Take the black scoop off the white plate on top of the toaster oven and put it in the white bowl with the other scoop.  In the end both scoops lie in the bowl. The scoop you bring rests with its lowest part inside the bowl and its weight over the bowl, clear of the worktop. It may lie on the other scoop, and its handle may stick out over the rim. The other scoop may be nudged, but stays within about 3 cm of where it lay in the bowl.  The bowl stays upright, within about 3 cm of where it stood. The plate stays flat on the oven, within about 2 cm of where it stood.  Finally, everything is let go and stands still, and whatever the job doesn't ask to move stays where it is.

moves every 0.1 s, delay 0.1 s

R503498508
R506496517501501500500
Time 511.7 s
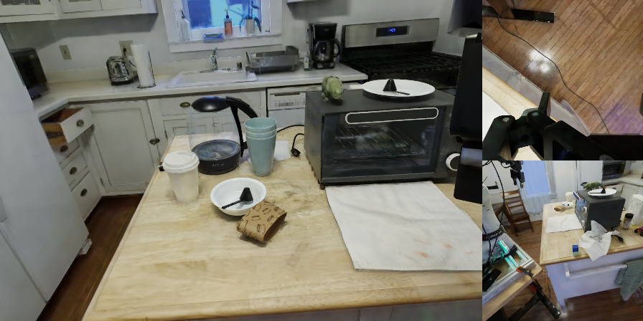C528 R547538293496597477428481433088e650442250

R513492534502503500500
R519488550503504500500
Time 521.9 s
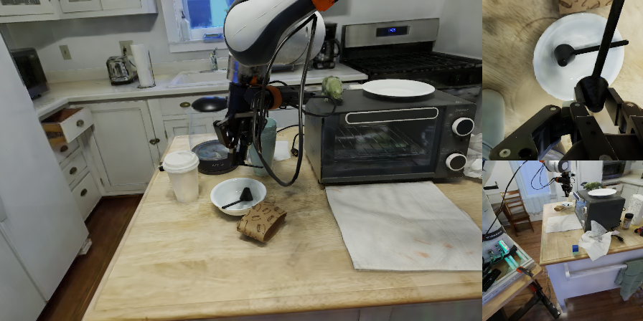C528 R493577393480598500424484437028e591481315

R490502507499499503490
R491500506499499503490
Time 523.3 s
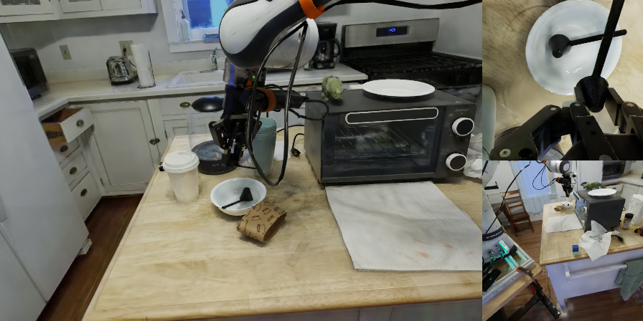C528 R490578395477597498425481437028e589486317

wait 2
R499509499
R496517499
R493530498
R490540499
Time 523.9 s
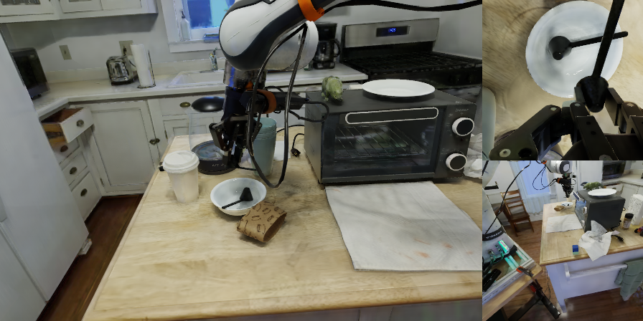C528 R490580395478598498425481437028e589487317

R487542500
R485541503502500502490
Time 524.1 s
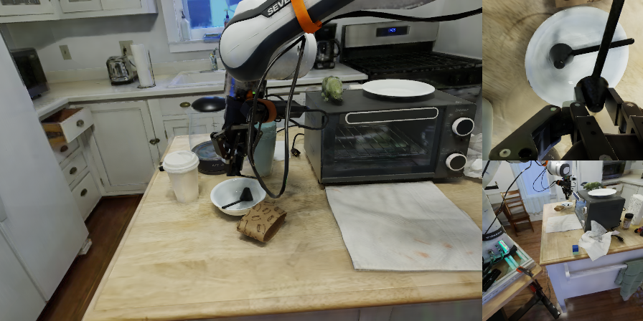C528 R490585394479598496425481437028e588489317

R486534504503500502490
R486527505503500502490
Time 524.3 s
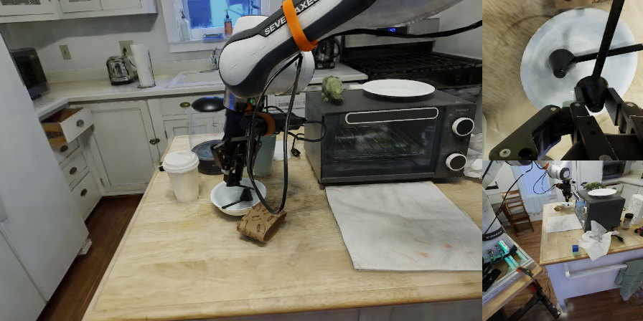C528 R490592393479598496425481437028e587492318

R488518506503500502490
R488513506503500502490
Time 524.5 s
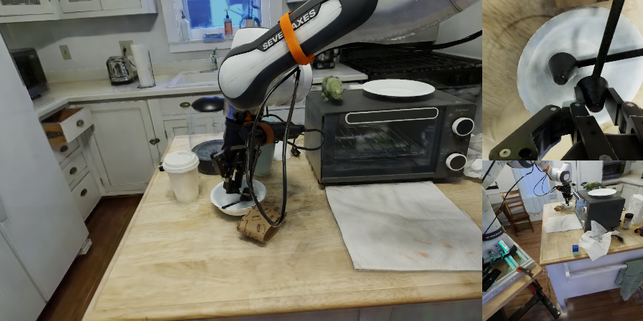C528 R489597393479598496425481437028e586495319

R490507506503500502490
R490504506503500502490
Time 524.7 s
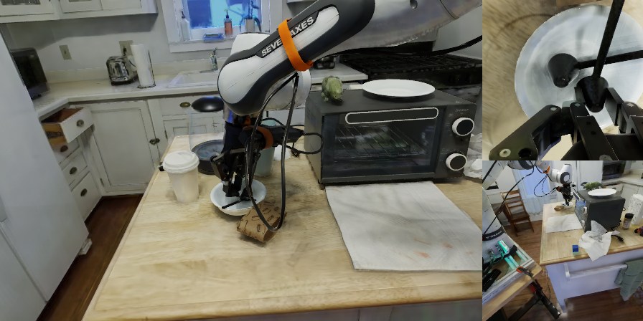C528 R489598393479598496425481437028e586496319

R491502505503500502490
R491501505503500502490
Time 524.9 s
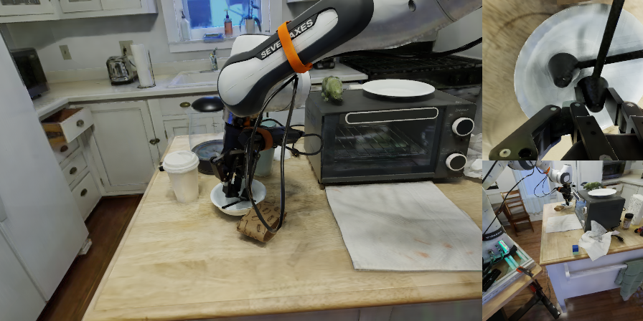C528 R488598394479598496425481437028e586496319

R492501504503501502490
R492502504503501502490
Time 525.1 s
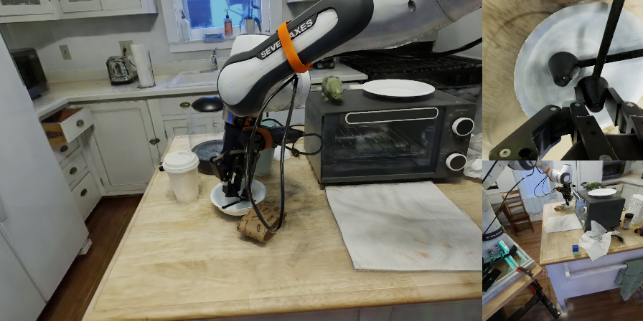C528 R488598394479598496425481437028e586497319

R494502503
R496502502
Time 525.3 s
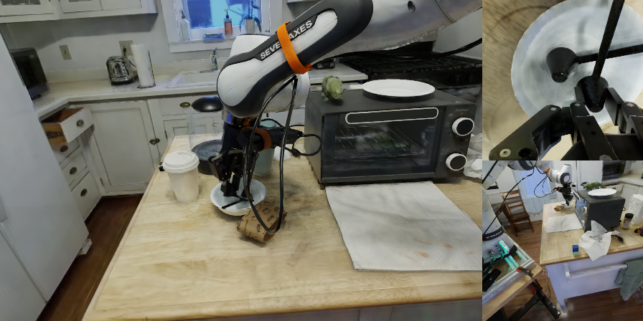C528 R487598394478597498425481437028e585497319

R498501502
hold
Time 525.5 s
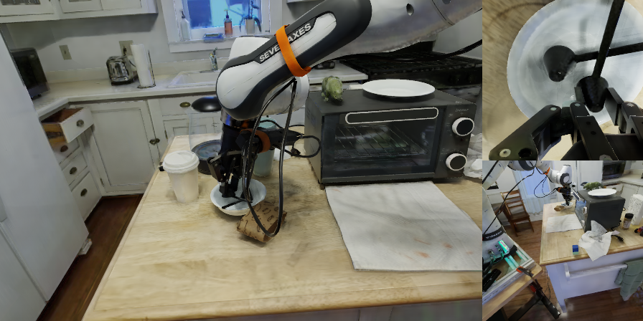C528 R486598394477597498425481437028e585497319

hold
hold
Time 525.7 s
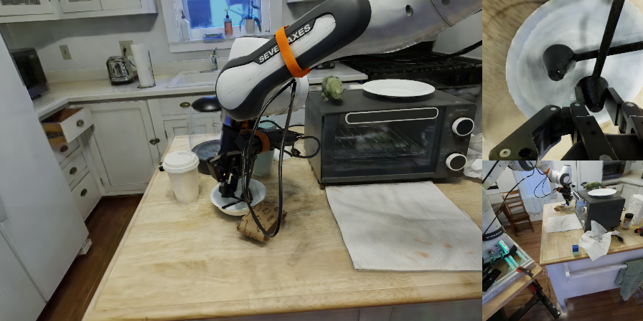C528 R486598395477597499425481437028e585497319

hold
hold
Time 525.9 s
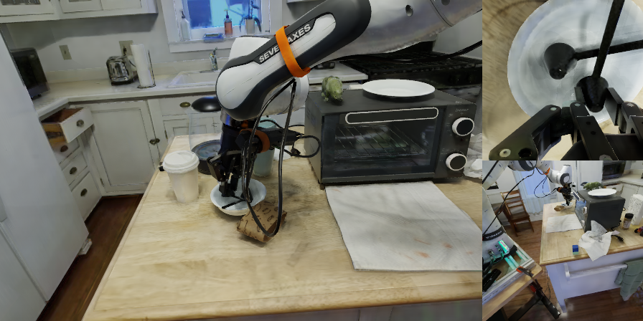C528 R486598395477597499425481437028e585497319

R501500499500500500518
R500499500500500500518
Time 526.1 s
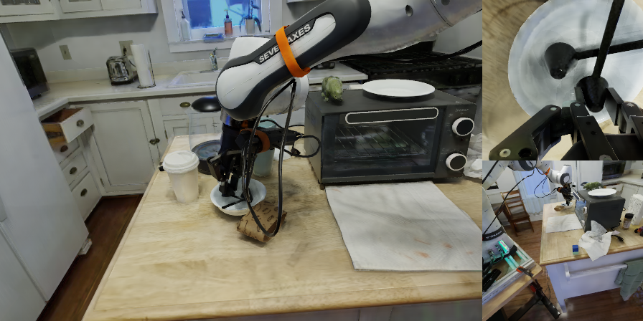C528 R486598395477597499425481437028e585497319

R501495500500500500518
R503490500500500500512
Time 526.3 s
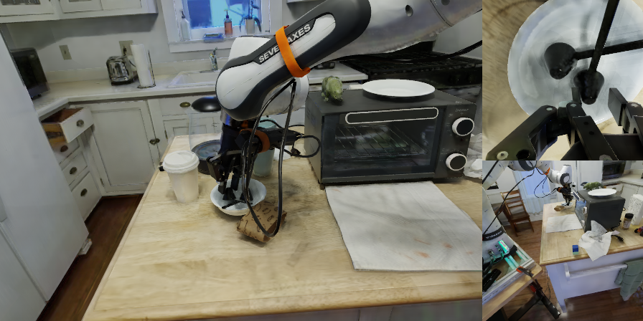C528 R486598395477597499425481437038e585497319

R505479500
R508468500
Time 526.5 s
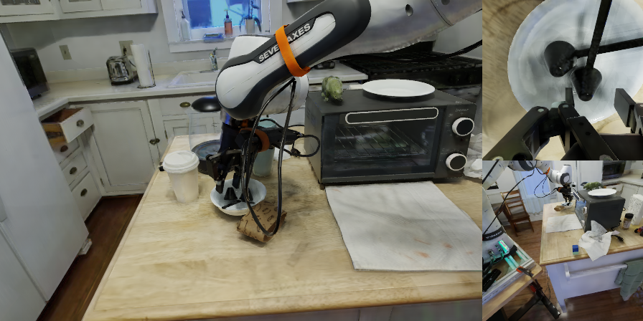C528 R486598395476597499425481437046e585497319

R512453498499500500523
R516442496499500499523
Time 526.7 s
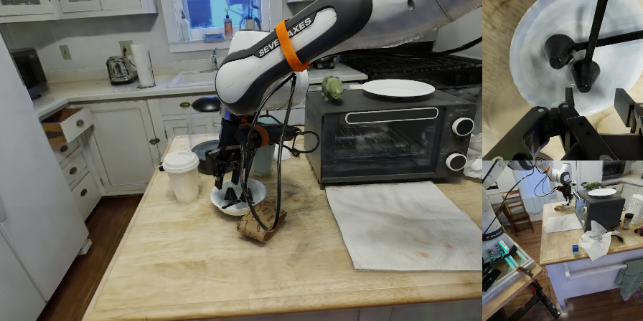C528 R485594397476597501425482436047e585496319

R519441493497500498540
R521444490497500498531
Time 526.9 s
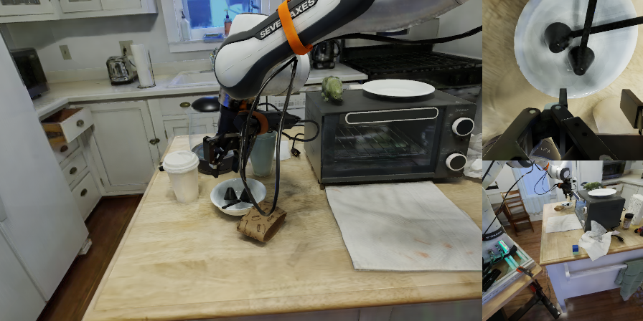C528 R485586398475597502425482436061e586493318

R521457488496500498522
R520469487496500498514
